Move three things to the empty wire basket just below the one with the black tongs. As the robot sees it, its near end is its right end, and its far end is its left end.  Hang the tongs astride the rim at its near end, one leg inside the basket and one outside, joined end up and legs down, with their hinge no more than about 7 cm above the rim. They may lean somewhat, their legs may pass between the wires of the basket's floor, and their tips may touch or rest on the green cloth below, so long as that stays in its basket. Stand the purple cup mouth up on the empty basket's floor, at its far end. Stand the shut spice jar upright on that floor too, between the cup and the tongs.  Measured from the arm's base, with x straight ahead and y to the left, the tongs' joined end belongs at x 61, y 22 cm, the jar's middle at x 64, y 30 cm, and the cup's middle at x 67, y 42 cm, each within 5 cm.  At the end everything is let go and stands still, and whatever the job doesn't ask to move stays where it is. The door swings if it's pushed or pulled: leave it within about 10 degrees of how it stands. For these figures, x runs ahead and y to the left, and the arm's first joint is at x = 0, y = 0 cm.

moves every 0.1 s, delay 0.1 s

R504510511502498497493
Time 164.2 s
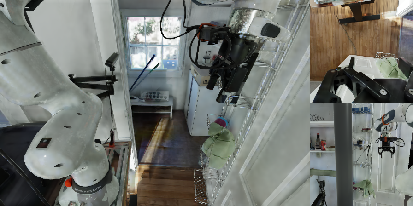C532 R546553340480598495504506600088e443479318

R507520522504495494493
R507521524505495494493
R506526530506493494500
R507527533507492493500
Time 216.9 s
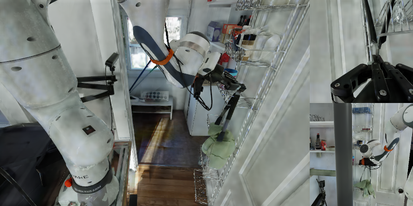C532 R593562376589542483523491597005e459479318

R500501498
R499500497
R499500497
R499500497
R499500497
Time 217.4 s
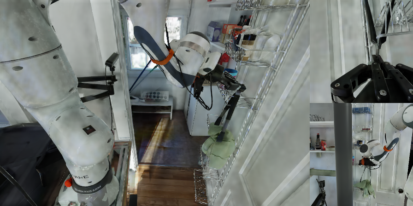C532 R594562376589542483523492597005e460479318

R499500497
R499500497
R499500497
R499500497500501500525
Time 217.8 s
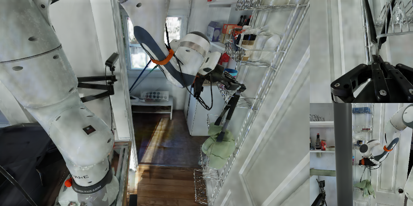C532 R594562376589542483522492597005e460479318

R499500497500501500525
R499500497500501500525
R499500502502500499514
R498499505
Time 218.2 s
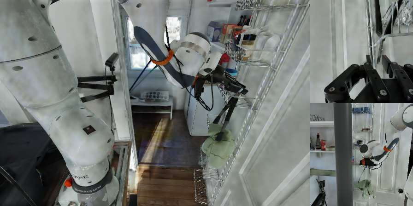C532 R594563374589542481524495597030e460479318

R498498506
R498498506
R498498506
R499498505
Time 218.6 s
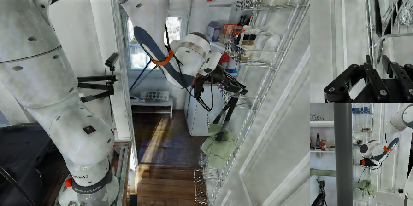C532 R594563374589542481524494597031e460479318

R499498504
R500498502
R487492503
R474486505
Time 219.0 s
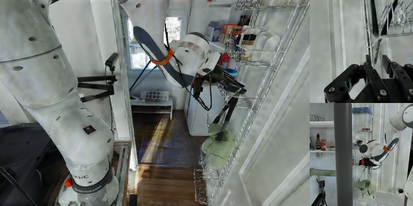C532 R593563375589542482524492597031e459479318

R474486504
R465476507499501500532
R460469509499502501532
R463457520497503502531
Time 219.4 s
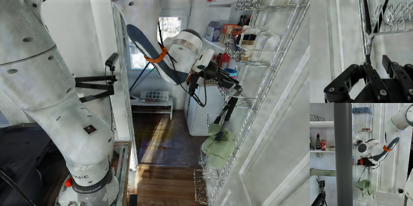C532 R587559380590541483523490597038e456479316

R468448528497504502518
R475443533496504502505
R482442538496504502500
R486443540496505503500
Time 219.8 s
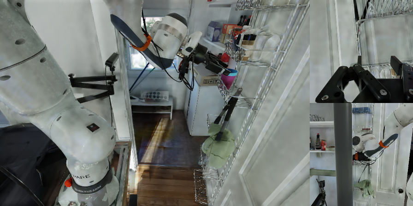C532 R578544389589541480526491596062e451479313

R488445541496505504500
R495446543495507505500
R501448545495508505500
R522454537495513508500
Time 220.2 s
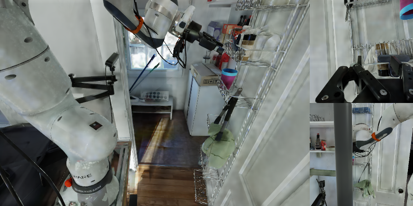C532 R572525400588541476530491595062e452479316

R541460528496517510500
R546476518496515510500
R542489512497512509500
R533500507497508507500
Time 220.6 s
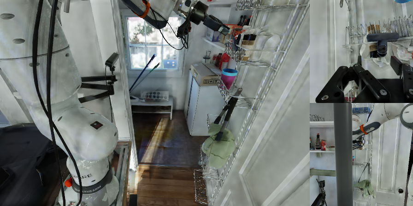C532 R578512406582545464543494590062e458480329

R523502503497506506500
R517501500497504506500
R514500499498503506500
R513500498498503506500
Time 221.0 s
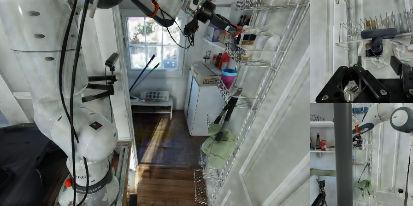C532 R585511407578547459549496587062e464483337

R513500498498503506500
R511502499498503506500
R509503500498502505500
R507504501498501505500
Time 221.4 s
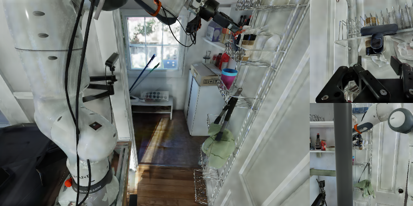C532 R587510407577548457551496586062e465484338

R506505501498501505500
R505505500498500505500
R505504500498500505500
R505503500498500504500
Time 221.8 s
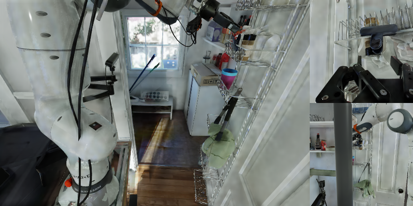C532 R587511407576549456551498586062e466484339

R504502500
R503501501
hold
hold
